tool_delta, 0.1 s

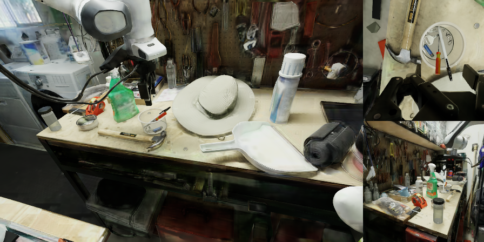R -135 293 575, -4 99 11, 7 -11 99, 70. Camera 450, -4 57 82, 100 8 0

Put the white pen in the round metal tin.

R451536517499502504499
